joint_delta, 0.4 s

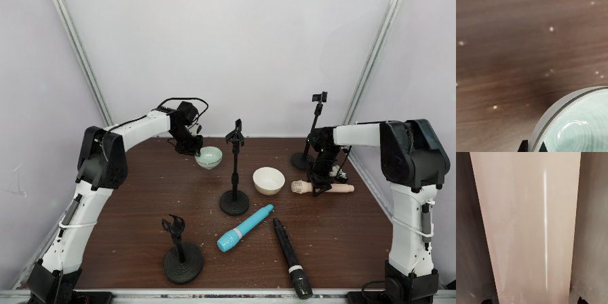R joints 11 121 87 -56 -4 101, 384 -320 22, -1 6 -100, -100 1 1, 61. L joints -26 141 130 -54 7 -16, 511 129 83, 32 -29 -90, -24 -95 22, 7. Camera -172 6 645, 78 0 -63, 0 -100 0

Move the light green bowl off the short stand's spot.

R500500500500500500501 L500490490508503500493
